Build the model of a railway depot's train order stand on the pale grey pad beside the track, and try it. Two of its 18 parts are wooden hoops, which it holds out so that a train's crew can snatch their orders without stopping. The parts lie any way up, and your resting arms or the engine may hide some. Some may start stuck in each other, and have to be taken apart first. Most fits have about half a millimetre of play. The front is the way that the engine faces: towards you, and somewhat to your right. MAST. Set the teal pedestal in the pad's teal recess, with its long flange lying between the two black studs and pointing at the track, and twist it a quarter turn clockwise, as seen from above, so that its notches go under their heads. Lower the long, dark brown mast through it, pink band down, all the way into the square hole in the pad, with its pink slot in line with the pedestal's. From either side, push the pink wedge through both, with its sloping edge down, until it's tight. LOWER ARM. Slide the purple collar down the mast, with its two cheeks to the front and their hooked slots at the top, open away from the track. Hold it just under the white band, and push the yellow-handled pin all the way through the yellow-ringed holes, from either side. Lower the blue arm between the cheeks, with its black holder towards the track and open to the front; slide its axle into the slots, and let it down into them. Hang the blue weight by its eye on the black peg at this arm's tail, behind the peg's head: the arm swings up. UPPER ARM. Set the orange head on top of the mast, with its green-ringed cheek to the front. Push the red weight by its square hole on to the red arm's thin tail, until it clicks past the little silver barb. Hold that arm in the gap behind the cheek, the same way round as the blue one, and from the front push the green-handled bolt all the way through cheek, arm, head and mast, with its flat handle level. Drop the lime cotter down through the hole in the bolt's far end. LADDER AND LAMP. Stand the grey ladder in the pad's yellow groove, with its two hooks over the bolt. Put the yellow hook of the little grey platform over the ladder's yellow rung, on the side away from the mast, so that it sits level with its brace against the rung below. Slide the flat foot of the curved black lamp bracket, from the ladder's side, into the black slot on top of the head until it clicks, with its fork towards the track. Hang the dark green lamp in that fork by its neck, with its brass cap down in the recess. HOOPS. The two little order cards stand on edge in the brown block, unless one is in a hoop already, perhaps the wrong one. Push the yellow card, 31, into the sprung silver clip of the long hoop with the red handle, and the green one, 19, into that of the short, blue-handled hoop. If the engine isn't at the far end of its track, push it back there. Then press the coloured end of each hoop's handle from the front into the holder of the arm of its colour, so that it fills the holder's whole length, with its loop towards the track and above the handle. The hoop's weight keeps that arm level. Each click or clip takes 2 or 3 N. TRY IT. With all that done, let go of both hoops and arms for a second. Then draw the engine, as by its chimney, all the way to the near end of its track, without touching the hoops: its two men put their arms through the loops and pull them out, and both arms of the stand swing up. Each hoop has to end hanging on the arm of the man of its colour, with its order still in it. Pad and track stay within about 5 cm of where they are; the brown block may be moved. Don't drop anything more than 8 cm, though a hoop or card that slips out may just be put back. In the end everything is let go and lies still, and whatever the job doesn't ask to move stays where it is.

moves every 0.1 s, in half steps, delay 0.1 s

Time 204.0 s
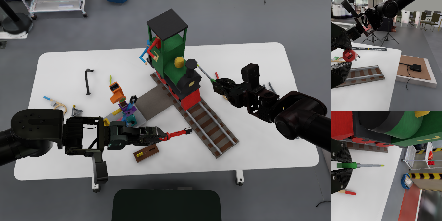C567 R549693365452556567583505555009e613609257 L498668300591540512462591481023e378604248

R494438499e519486479 L476502509493494486490
R493440496501500506491 L476502509492494488490
R492440488497500505491 L474494509491494482490
R491420492499500506491 L464500515490492480490
